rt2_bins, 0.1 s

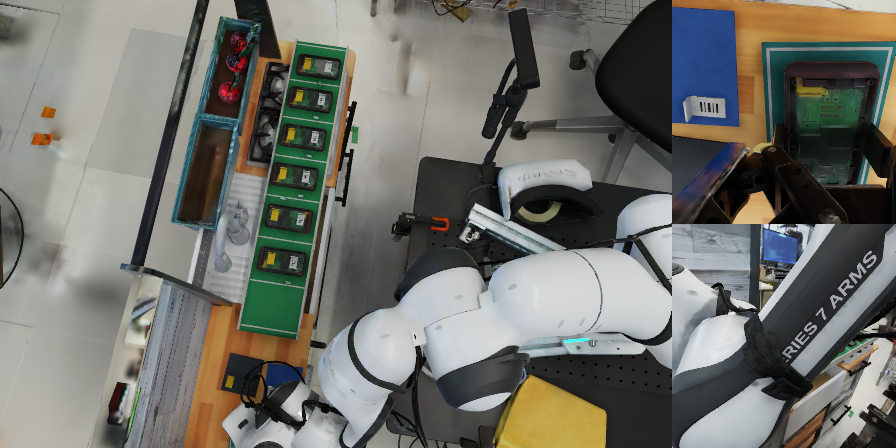R 592 388 20, 17 2 -99, -14 99 -1, 59. Camera 455 201 1291, 5 -24 -97, -98 -19 0

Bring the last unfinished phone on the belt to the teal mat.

0 128 128 128 128 128 128 4
